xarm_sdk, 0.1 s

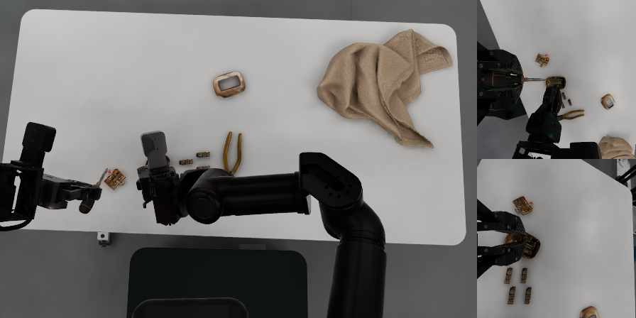R 399 150 65, 41 28 -87, 25 -95 -19, 12. L 326 254 192, 15 -37 -92, -27 -91 33, 18. Camera 180 -61 1291, 20 0 -98, 2 -100 0
right.set_servo_cartesian([399.4, 150.4, 65.4, -167.9, -27.4, 9.1])
right.set_gripper_position(104)
left.set_servo_cartesian([325.6, 253.6, 191.7, 160.5, -13.6, -11.7])
left.set_gripper_position(163)

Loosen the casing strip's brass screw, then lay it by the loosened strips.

right.set_servo_cartesian([401.5, 149.3, 79.3, -164.7, -33.6, 14.1])
right.set_gripper_position(0)
left.set_servo_cartesian([325.5, 251.8, 191.7, 161.3, -13.8, -12.6])
left.set_gripper_position(0)
